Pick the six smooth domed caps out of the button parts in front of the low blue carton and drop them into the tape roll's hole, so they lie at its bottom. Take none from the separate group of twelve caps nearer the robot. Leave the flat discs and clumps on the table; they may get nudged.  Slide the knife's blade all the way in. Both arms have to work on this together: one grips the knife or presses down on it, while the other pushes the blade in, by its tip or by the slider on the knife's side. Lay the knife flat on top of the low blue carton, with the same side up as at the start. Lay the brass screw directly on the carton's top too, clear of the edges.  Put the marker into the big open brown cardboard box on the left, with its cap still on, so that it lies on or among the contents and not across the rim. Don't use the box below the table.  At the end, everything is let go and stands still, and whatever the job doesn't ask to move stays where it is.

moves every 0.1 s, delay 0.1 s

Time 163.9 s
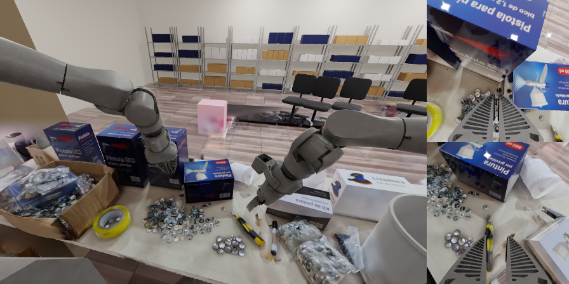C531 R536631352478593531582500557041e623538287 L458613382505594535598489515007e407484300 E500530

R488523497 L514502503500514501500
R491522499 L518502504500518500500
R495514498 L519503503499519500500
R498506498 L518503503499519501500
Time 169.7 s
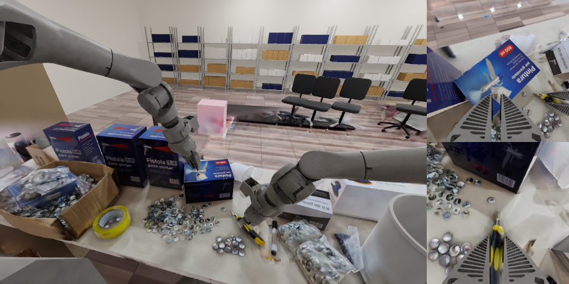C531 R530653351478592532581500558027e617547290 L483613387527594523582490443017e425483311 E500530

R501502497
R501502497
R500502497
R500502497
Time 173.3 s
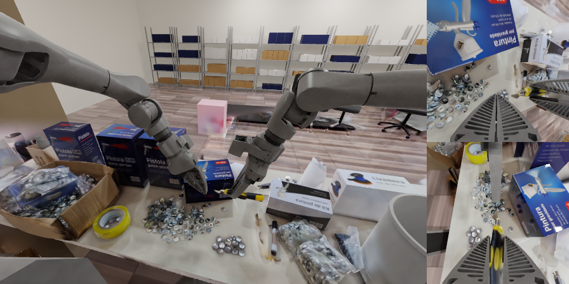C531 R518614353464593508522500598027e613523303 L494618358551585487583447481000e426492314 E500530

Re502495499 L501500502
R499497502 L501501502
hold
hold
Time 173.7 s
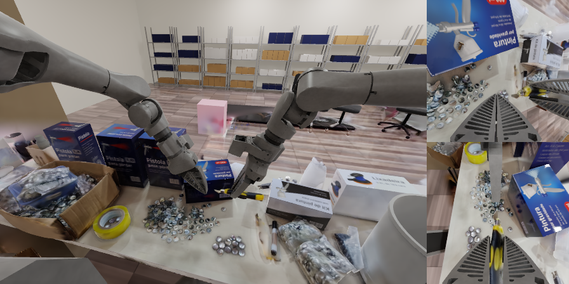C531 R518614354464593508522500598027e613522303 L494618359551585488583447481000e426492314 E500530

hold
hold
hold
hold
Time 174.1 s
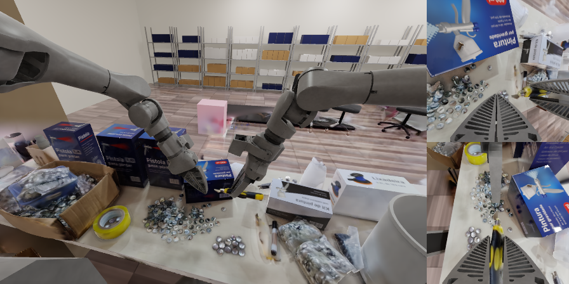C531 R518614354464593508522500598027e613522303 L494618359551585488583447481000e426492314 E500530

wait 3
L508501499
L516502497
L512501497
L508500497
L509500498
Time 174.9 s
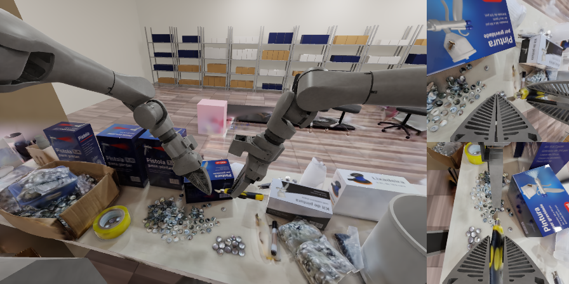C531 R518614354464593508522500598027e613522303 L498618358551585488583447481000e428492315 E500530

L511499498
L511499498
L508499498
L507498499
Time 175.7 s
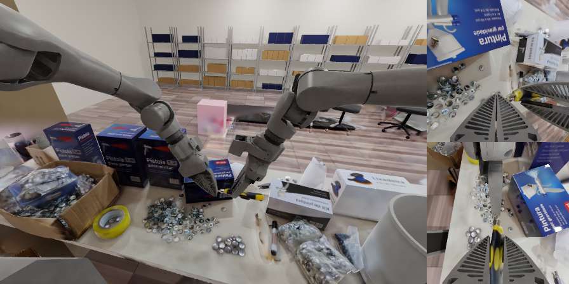C531 R518614354464593508522500598027e613522303 L503619357551585488583447481000e430491315 E500530

L505498500
L505498500
L505498500
L505498500
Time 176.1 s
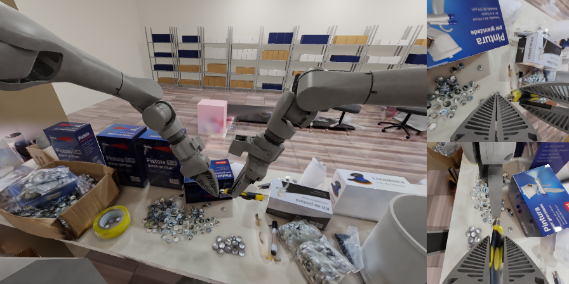C531 R518614354464593508522500598027e613522303 L504619356551585488583447481000e430491315 E500530

L504498500
L503498500
L503498500
L502498500
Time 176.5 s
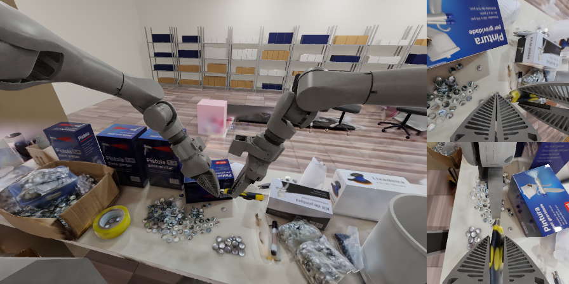C531 R518614354464593508522500598027e613522303 L505619356551585488583448481000e431491316 E500530

L502498501
L502498501
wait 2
L502499500
L503499500
L503499499
L502499500
L502499500
L502499500
L502499500
L502499500
L502499500
L502499500
L502499500
L502499500
L502499500
L502499500
L502499500
R503500504 L490499502
R507500508 L478499505
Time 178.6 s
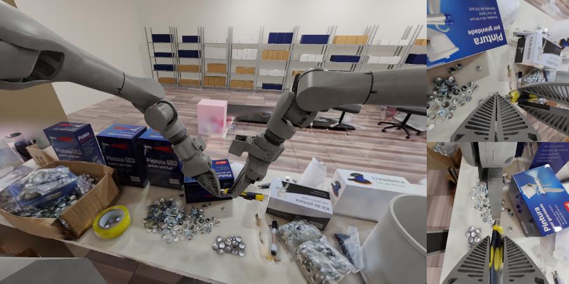C531 R518614354463593508522500598027e613522303 L506618356552585488583447481000e429491315 E500530

R507501512 L471501492
R505501514501501500490 L470503477
R503501512 L476502479
R495502518500503500490 L483502484
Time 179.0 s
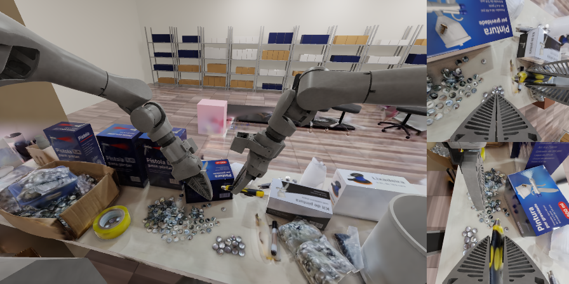C531 R519614358463592509522500597027e612522304 L498618351552584487582446482000e423489312 E500530

R486502527500504499490 L486503484
R487502520500503499490 L489503489
R486502520499503500490 L492503497
R484502526499504500490 L493504501
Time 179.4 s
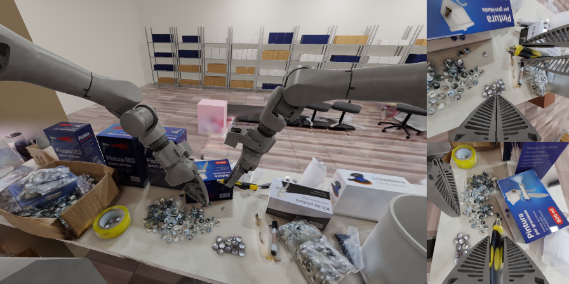C531 R515614367464593511527499596027e606522309 L495617345553584487582446482000e417487309 E500530

R480502529500505500490 L493505501
R487503515 L493505501
R488504516499503499490 L492505501
R485503524499504499490 L495502501
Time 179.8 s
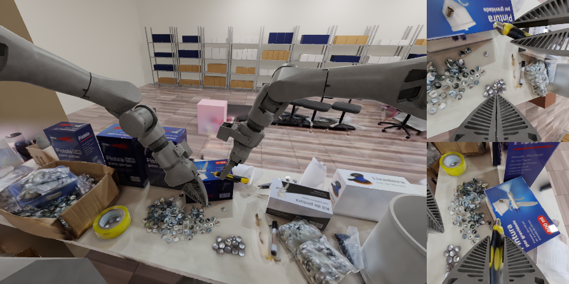C531 R509614377464592513532499595027e597523314 L494618345552584488582446481000e417487308 E500530

R479501529499504500490 L498501501
R487502516
R487502518500502500490
R484502525500504500490
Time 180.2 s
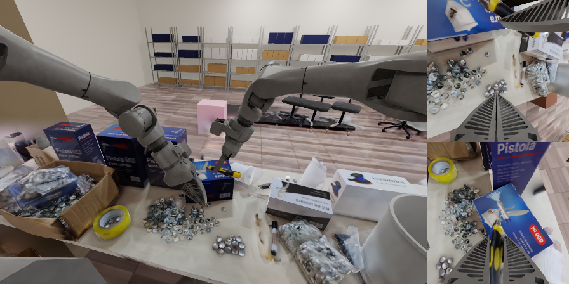C531 R503614387465593514537500593026e585524319 L494618345552585488583447481000e417487308 E500530

R482501527501504500490
R488502514
R491505511
R492506514499501499490
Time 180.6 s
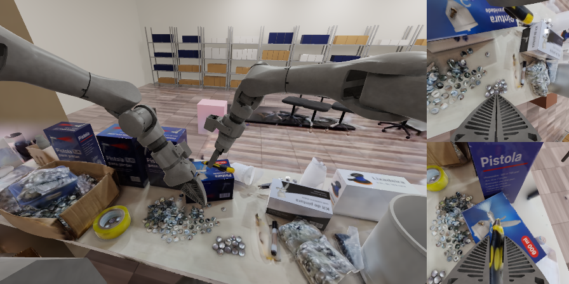C531 R497614394465592516540500592026e577525321 L494618345552585488583447481000e417487308 E500530

R494507511
R495509507
R498512506
R500512505
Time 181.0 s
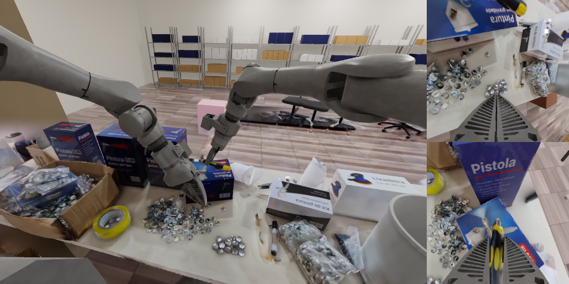C531 R494615399465593516541500591026e570526322 L494618345552585488583447481000e417487308 E500530

R500510503
R501509503
R501509503
R501510502
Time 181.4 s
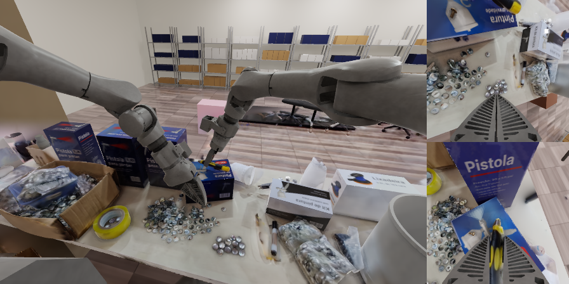C531 R493618400465593515541500591026e567527322 L494618345552585488583447481000e417487308 E500530

R502509501
R503508500
R503506499500501500519
R503505499500501500519
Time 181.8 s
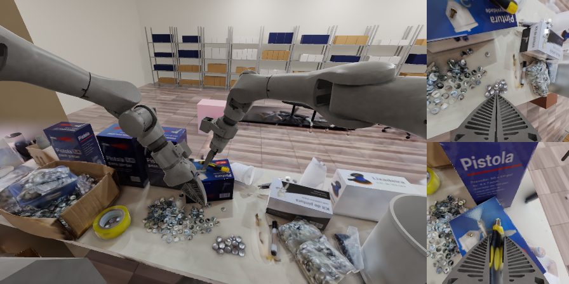C531 R493620401466592516541500591031e566529322 L494618345552585488583447481000e417487308 E500530

R502504499500501500514
R502503499
R502503498
R501502499
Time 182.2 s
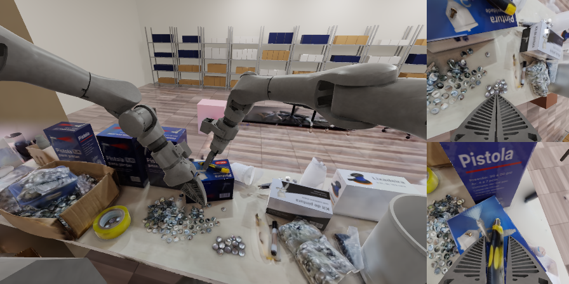C531 R494620401466592516542499591044e567529322 L494618345552585488583447481000e417487308 E500530

hold
hold
hold
hold
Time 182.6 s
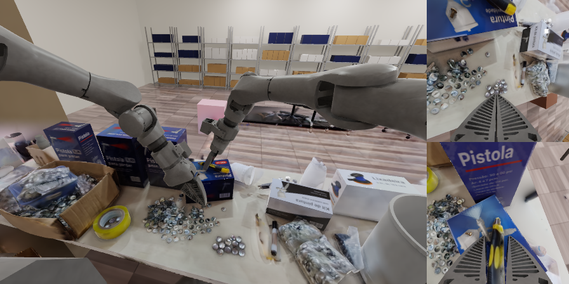C531 R494621401466592516542500591044e567529322 L494618345552585488583447481000e417487308 E500530

hold
R500488500
R500476500
R509467500500501500500
R518466498500503500500
R521470498500503500500
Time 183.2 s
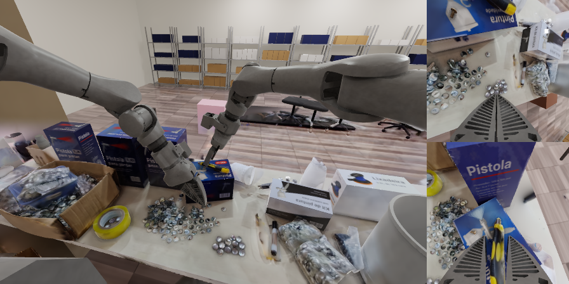C531 R496613399466593516543501590044e570525322 L494618345552585488583447481000e417487308 E500530

R528482498501504499500
R535491496501506499500
R539495494500507499500
R528497496500505500500
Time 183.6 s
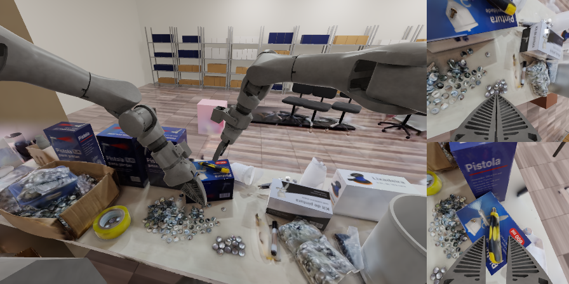C531 R508607397468593518550500587044e582521320 L494618345552585488583447481000e417487308 E500530

R528497496500505500500 L507502498501500501526
R533497494500506500500 L513504496502501502526
R538499493500506499500 L520503495503500501516
R527500495500504499500 L516500497
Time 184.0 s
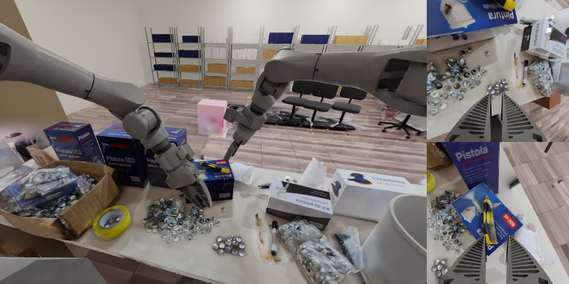C531 R519605395469593520555500583044e591521317 L496620344549586489584450480023e418487309 E500530

R527499495500505500500e521492490 L522501495504500502500
R532498493500506500500e525490487 L531503494506501504500
R539494497501506499500 L537504491507501505500
R526495498501504500500 L525503493504500503500
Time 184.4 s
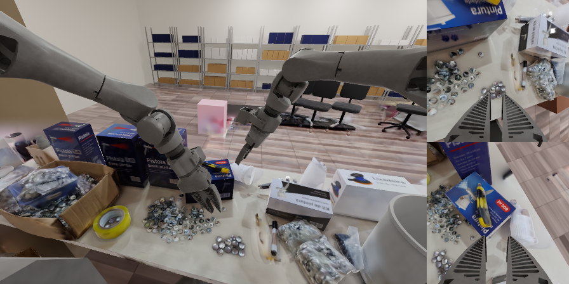C531 R530606392471593522561500579044e600519313 L505622342545589495586455476024e422485310 E500530

R528498496500505500500 L526504492504501503500
R533498494500506499500 L532506492506501504500
R538497493500507499500 L537508487506501505500e523505510
R526497495500504500500e516490487 L525506490504500504500e513508508
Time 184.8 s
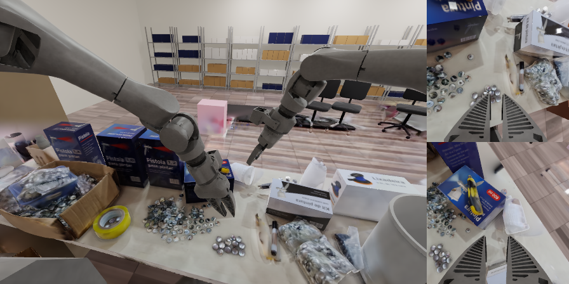C531 R542605389473593524567500575044e608519307 L516624339539592502588463471024e430484312 E500530

R527496496500504500500e515488486 L524508488503500503500
R530491498501506500500 L531508488505500504500
R535493496501507500500 L536509486506501505500
R528498495500505500500 L525507488504501504500e518516509
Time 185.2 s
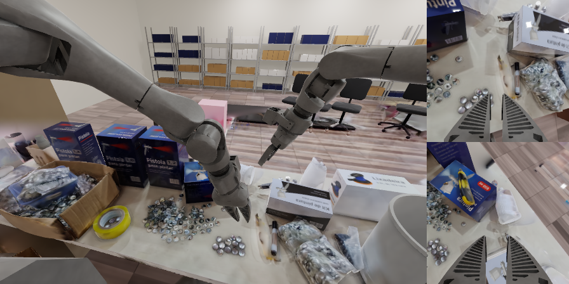C531 R554604387475593525572500570044e615517301 L527626336533594509590471468024e439487315 E500530

R528499494500505500500 L524509489503501504500e516522509
R533498493500505499500 L528513489504500504500
R539498492500506499500e515494480 L535513489505501504500
R528498496500505499500e510492485 L525509491503501503500
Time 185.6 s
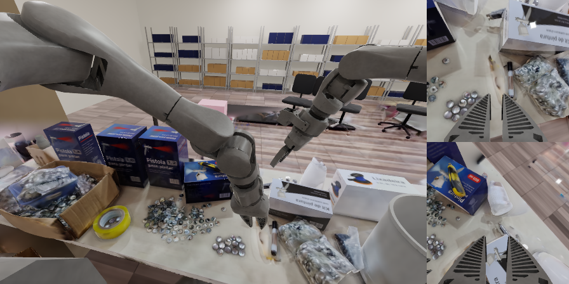C531 R566604383477594526577501564044e620517295 L538630333527595515591479465024e449493319 E500530

R523492500501504500500 L520513494e519520504
R524494499501504500500 L520517498501499501500e516524504
R526498496501504499500 L518518498
R521498496500504499500 L516514498
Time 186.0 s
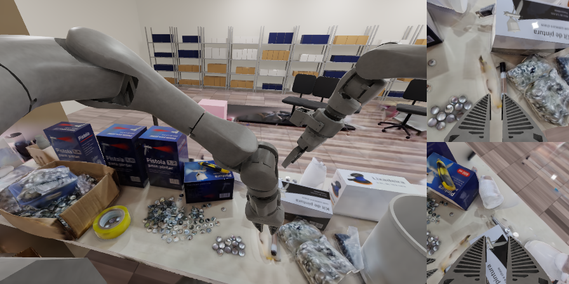C531 R576603381479594528581501559044e624515289 L547636332524595517592483464024e459500320 E500530

R519499497500503499500 L514510500
R513499499 L509506500
R510500499500501500500e503492494 L507505500
R510500499500501500500e503491494 L507505501
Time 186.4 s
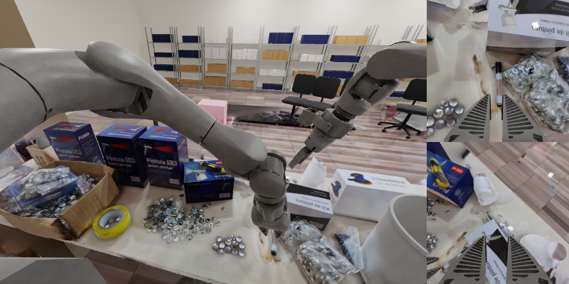C531 R582604380481594528583501556044e626516286 L551639332524595518592483465024e463504320 E500530

R507491506 L507506500
R506494504502502500500 L506505499
R509498501 L506505499
R507499499 L506505500e502510501
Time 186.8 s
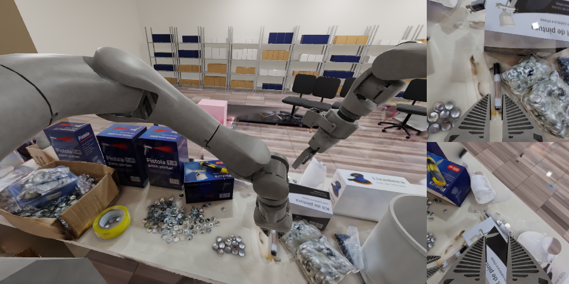C531 R584602380481594529584500555044e627514284 L553641333524595518592483465024e465506320 E500530

R507499499e501492497 L505505499e501510501
R506500499e500492498 L502503498
R500492507
R499495504
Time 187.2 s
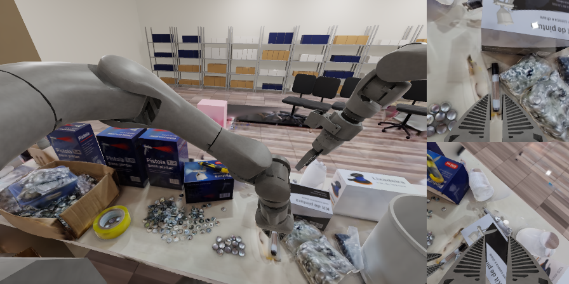C531 R587603379482594529584500554044e627512283 L554643332525595518592483465024e466508320 E500530

R499498502
R499499502
R499499502
hold
hold
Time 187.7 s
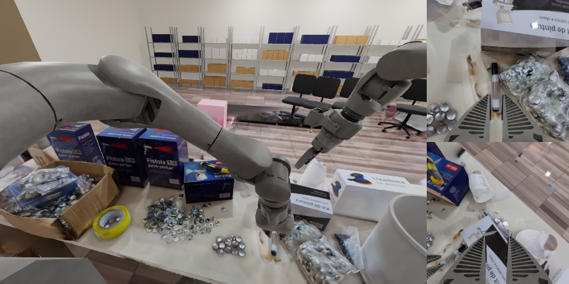C531 R586602380481594529584500555044e627512283 L554643332525595518592483465024e466508320 E500530

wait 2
L502509503
L503515505
L502513502
L503511500
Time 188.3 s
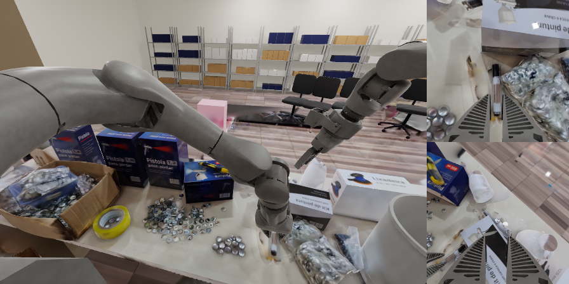C531 R586602380481594529584500555044e627512283 L555646334525595518592483465024e467510320 E500530

L503511501
L503509500
L503507500
L503507500
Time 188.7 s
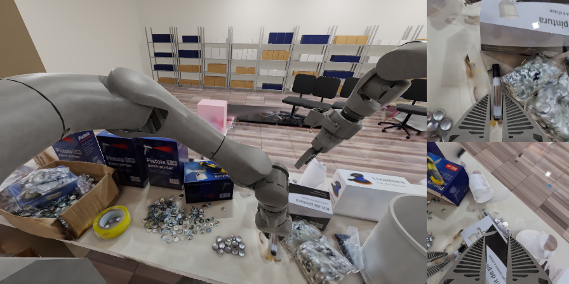C531 R586602380481594529584500555044e627512283 L555649335525595518592483465024e469513319 E500530

L503508500
L502507500
L502506500
L502506500
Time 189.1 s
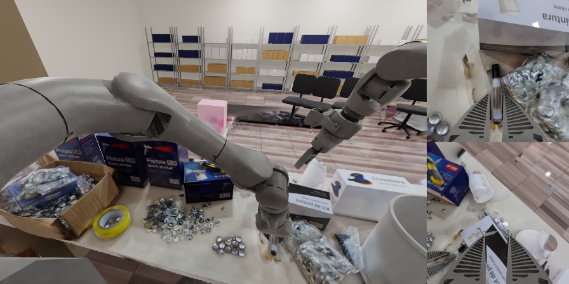C531 R586602380481594529584500555044e627512283 L556652335525595518592483465024e470515319 E500530

L502505499
L501504499
L501502499500501500495
L501501499500501500495
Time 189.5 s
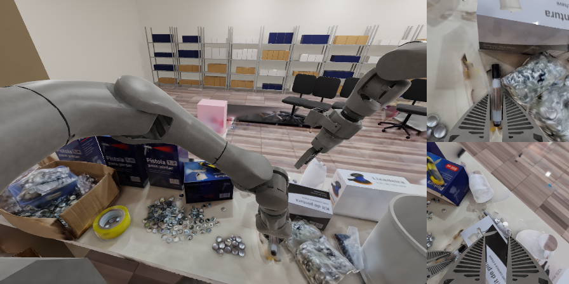C531 R586602380481594529584500555044e627512283 L556653335524595518592483465024e470516319 E500530

L501500499500501500490
L501500500500500500490
L500500500500500500491e497503501
L500500500500500500492e497503501
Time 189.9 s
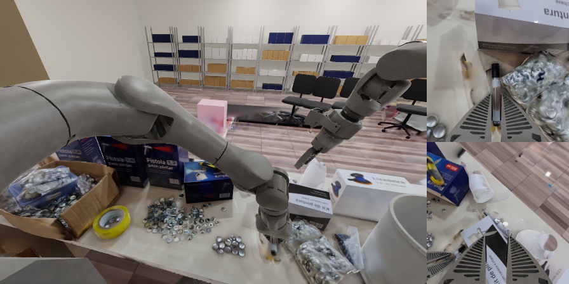C531 R586602380481594529584500555044e627512283 L557653335525595518592483464017e471516319 E500530

L499501500500500500495
L499500500500500500505
hold
hold
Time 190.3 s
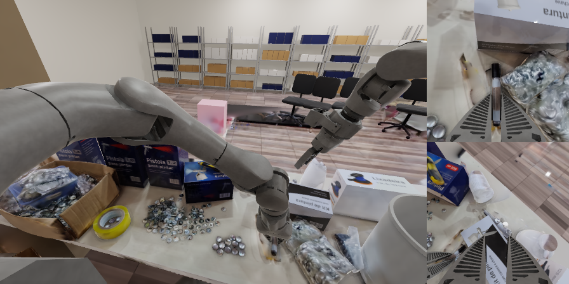C531 R586602380481594529584500555044e627512283 L557653335525595518592483464017e470516319 E500530

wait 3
L499488500
L497476500
L489461504
L482452506
L474463512
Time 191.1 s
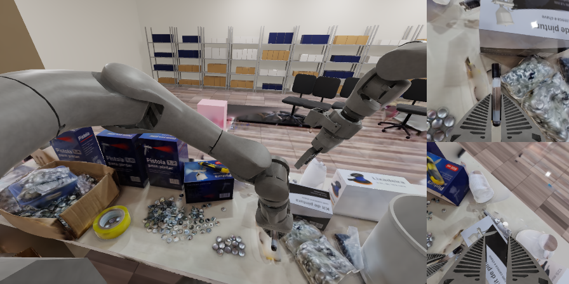C531 R586602380481594529584500555044e627512283 L553640335525595517591483464017e463508320 E500530

L468478515
L466485515
L479489511
L478490512
